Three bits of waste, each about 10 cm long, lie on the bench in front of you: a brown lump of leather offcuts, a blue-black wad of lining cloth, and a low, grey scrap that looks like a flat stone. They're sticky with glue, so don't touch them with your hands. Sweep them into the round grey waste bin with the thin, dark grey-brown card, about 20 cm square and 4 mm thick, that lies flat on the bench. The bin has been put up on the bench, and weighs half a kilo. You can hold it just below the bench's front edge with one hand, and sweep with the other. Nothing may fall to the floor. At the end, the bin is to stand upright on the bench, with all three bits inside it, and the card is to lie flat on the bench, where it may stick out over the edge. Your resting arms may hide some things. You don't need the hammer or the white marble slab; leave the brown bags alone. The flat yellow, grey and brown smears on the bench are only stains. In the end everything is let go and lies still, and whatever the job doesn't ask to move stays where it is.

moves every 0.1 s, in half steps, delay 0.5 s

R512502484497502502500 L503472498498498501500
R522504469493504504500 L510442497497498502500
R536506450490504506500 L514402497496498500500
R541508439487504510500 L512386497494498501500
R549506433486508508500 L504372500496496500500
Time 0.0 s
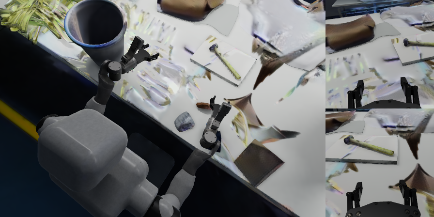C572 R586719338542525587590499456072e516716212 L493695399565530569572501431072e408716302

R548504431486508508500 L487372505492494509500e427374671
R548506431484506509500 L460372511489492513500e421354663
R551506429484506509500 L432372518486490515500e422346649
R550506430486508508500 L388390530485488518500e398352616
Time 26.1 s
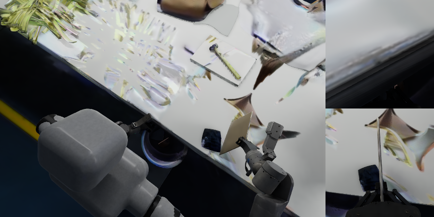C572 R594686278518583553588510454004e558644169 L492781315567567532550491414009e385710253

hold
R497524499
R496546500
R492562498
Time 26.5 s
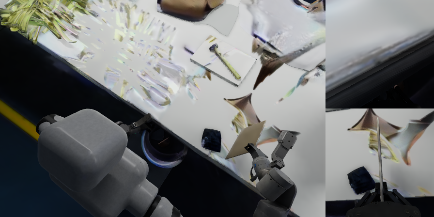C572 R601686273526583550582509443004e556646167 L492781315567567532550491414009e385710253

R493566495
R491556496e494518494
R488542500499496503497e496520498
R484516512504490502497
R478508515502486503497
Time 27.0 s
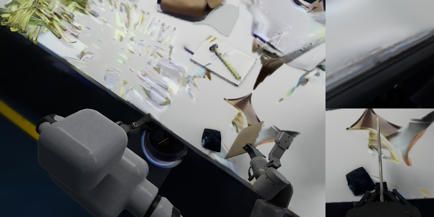C572 R601690273526582550582508443004e556647166 L492781315567567532550491414009e385710253

R472504519502482503497
R465502523503478505497
R456502528503472505497
R451504531501470506497
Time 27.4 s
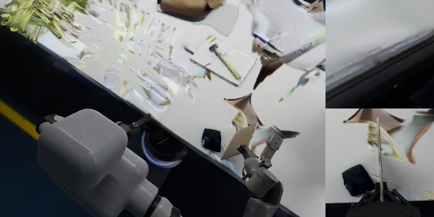C572 R599701273524583551583509445004e555649165 L492781315567567532550491414009e385710253

R443504533502466508497
R440504537502464508497
R438504536501464509497
R437504534501464509497
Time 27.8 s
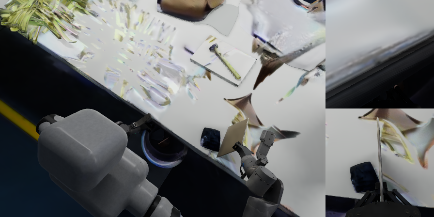C572 R593702277514582555590513459004e556649166 L492781315567567532550491414009e385710253

R436506532499464510497
R432508530499464510497
R431506528499464510497
R432506523498462508497
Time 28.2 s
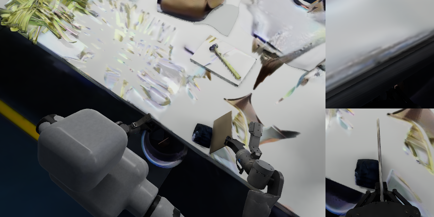C572 R581702285495582558597518483004e559647171 L492781315567567532550491414009e385710253

R435508519498464508497
R436508514498466508497
R444508507497470506497
R451506503497474506497e513474539
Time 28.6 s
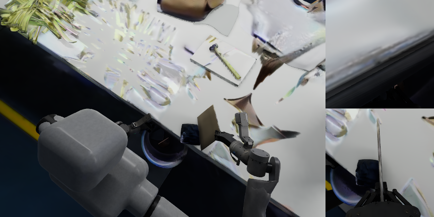C572 R569702291477581555597524506004e564644177 L492781315567567532550491414009e385710253

R461504500497478506497e509474532
R471500498498482504497
R481500499498488501497
R487502498498492501497
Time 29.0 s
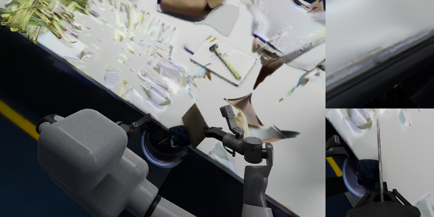C572 R554703295458579544590530533004e570641187 L492781315567567532550491414009e385710253

R495502499
hold
hold
hold
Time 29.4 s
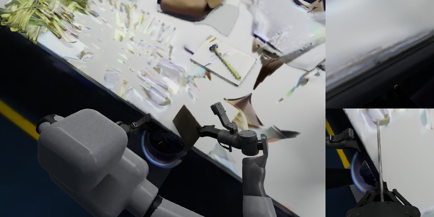C572 R546704295449578536583534545004e572637193 L492781315567567532550491414009e385710253

hold
hold
hold
hold
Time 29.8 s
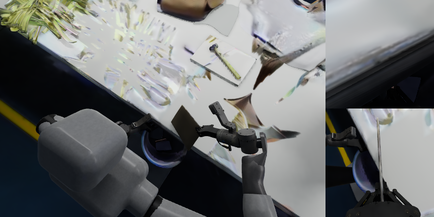C572 R545704295448578534582534547004e572637194 L492781315567567532550491414010e384710253

R510492494507500489497 L475500517
R524482489514500476497 L450500533
R535472485521500467497 L421504555
R544468484525500460497 L406506561
R557474486528502456497 L396504569
R566478490528500456497 L393504571e439474535
R581490493528500456497 L390502570e442472536
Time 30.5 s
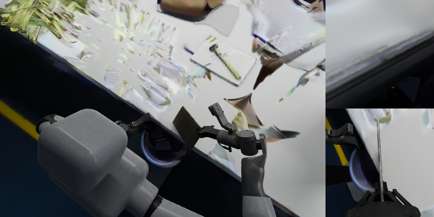C572 R547704294452580536583528548004e571638191 L490781317568566532550490414010e383709253

R594500495530500455497 L389504568
R597516488528500456497 L384508562
R595528480526502457497 L381508561
R581542465524502458497 L378508552
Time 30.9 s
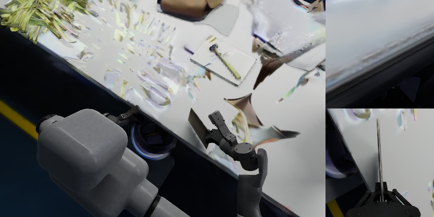C572 R558700290477584550587494550004e565644178 L472781329568566532550490414010e373706258

R569550456524502458497 L375506544
R539564443524502458497e412542442 L373506527
R515572434525502460497e405540446 L373504515
R473572437526500464497 L371502493
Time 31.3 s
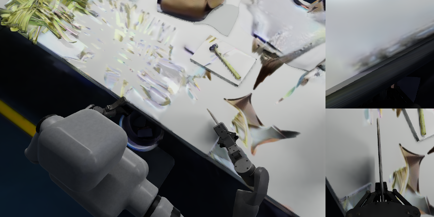C572 R579701289504574567577455545004e555652167 L452780342569565532549490414010e363700264

R452576436521502465497 L370498478
R427582441521502467497 L372490470
R416584447522500469497e419542487 L376482469498494504491
R424588447523500468497e427562501 L390462478497486502491
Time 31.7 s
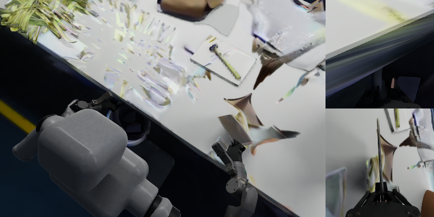C572 R592711280527555579556424533004e541658156 L429780349569565532549491413010e355692265

R441586449524504465497 L398446483496478500491
R460584454520502470497 L412422488495474499491
R476576458516502475497 L420408493492470498491
R492554474510502485497 L432400498494472497491e518456432
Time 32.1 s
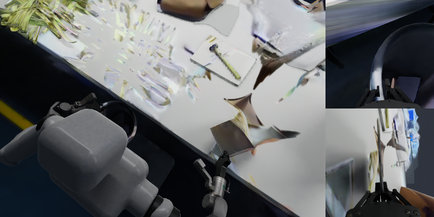C572 R582725268539530587530406519004e524663150 L406778344568565532550491414010e350683261

R497540486507502492497 L436396502495474499491e528470433
R501520497504502495497 L447390508497478499491
R503514501 L456384511500484500491
R504502502502500499526 L464384509501490502491e525490463
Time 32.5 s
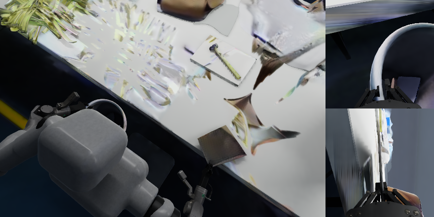C572 R570741258543506590506400504004e513676152 L388764341564565540562487423010e348672251

R501500502502500499526 L468382512501492502491e527508466
R501498502502500499520 L470378520503488501491
L472376519503490501491
R493496488500500500510 L470380512501492502491e504502495
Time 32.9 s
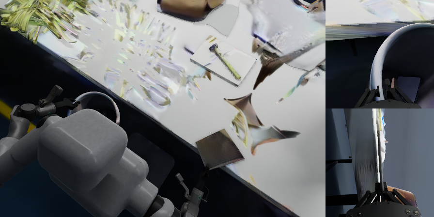C572 R569749254544501590501400501004e511684156 L378743342559565548574482435010e352664239

R486496471500500500510 L470382512501492502491e499512503
R479498455500500500519 L472376519504490500491
R475500445500500500514 L475376517504492500490
R472502440499500498522 L477378516503494501490
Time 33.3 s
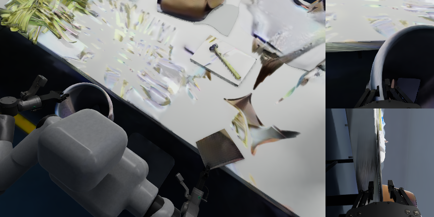C572 R569749254544500590500400500028e511684156 L373718344556564552577482439010e356662234

R473502442499502498515 L477378516e473478529
R480502449498502501518 L490394527502496499490e468484541
R482502457498500501511 L501406541
R492500474500500500506 L521436561
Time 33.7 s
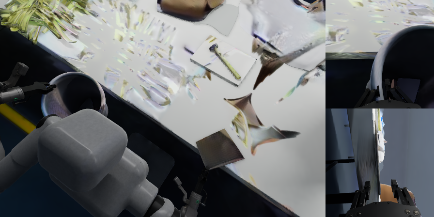C572 R566748248544500590500400499045e510681154 L369694346554564556580482443010e355661234

R498500489 L535458577503498501490
Re483506503 L552478590
Re480506502 L559490600
R506498499 L564498604
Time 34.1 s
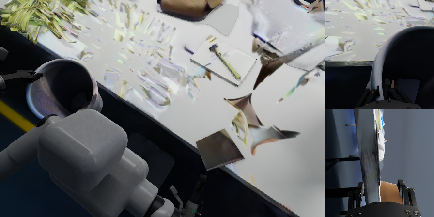C572 R561749238544500590500400500068e507677152 L367672351553563557581483444010e349656241

R504500500 L564498604
L562498605
L560500604
L559502600
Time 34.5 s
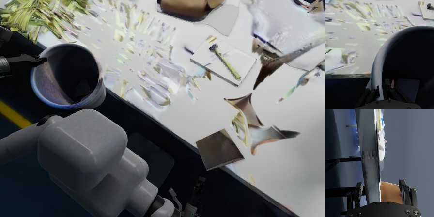C572 R559749236544500590501400500071e506676151 L375666367551563559582484445010e342657258

Re483506503 L557502596
Re480506502 L553504589497502499490
R503498498 L551506584496500500490
L547510577495500503490
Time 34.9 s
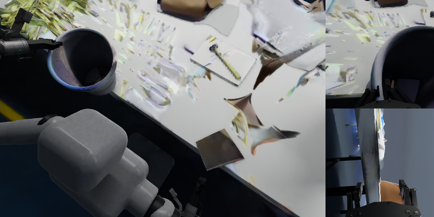C572 R560749236544500590500400500071e505677151 L387666385552562559582484445010e338658278

L544510572
L535512561497498502490
L526512550
L516514532499500503490
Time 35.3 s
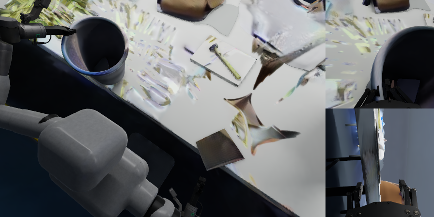C572 R560749236544500590500400500071e503677152 L401668406552563558581483444010e341654300

Re483506503 L506516519
Re481506504 L499516510
L498516504499498503491
L497512502
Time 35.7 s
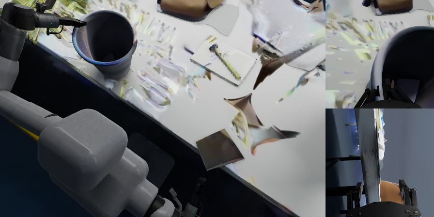C572 R560749236544500590500400500071e502678152 L409670419551565556582484445010e346650313

L497508499
L496506500
L496506500
L496506500
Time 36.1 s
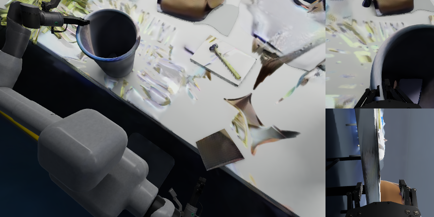C572 R560749235544500590501400500071e500678152 L411672422551565556582485444009e348649316

L496506500
L496506500
L498504501
hold
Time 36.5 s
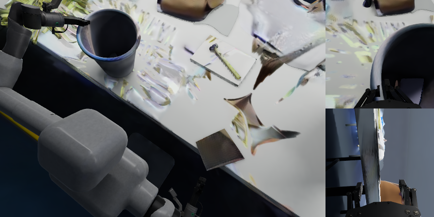C572 R560749236544500590500400500071e500678152 L412673423550565557582485444009e348649316

hold
hold
hold
hold
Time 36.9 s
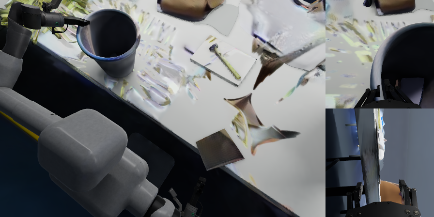C572 R560749236544500590500400500071e500678152 L411673423550565557582485445009e348649316

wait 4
L497502499498500501521
L497502499498500501521
L498500501501500502517
L499496503
L501496502
hold
hold
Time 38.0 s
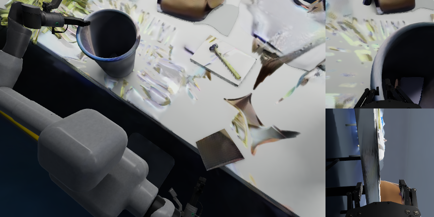C572 R560749236544500590500400500071e500678152 L411673422550566556582485445012e348649316

L499488498502500499511
L498480497502500499511
L494466494505500497523
L492454493508500493517
L488442491515500489521
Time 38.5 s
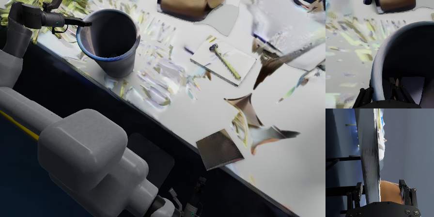C572 R560749236544500590500400500071e500678152 L411674423549567556582486445029e348649316

L485436490518500487513
L484440488518500487514
L485444490519500489508
L490470494512498493505
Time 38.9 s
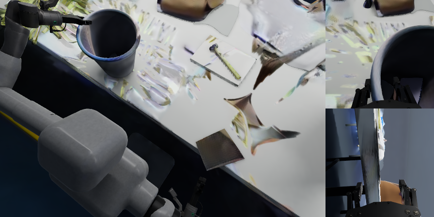C572 R560749236544500590500400500071e500678152 L411669422551564558582486444049e347649315

L496490498
hold
hold
hold
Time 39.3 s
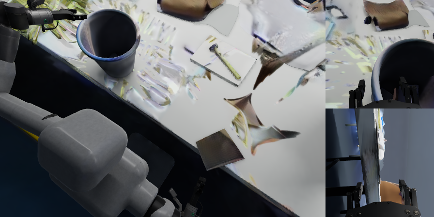C572 R560749236544500590500400500071e500678152 L408657420556552564580486442069e345651310

hold
hold
hold
hold
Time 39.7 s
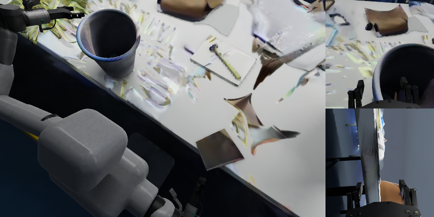C572 R560749236544500590500400500071e500678152 L407654420556549567581486442072e344652308

hold
hold
hold
hold
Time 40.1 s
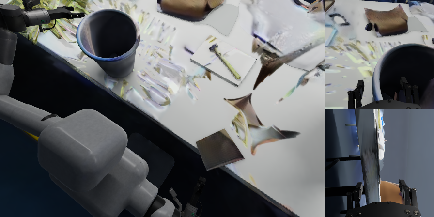C572 R560749236544500590500400500071e500678152 L407654420556549567581486442072e344652308

hold
hold
hold
hold
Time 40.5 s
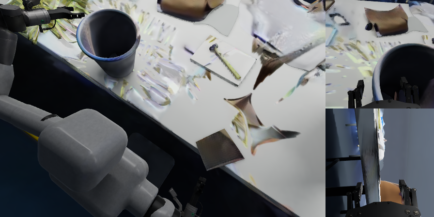C572 R560749236544500590500400500071e500678152 L407654420556549567581486442072e344652308

done
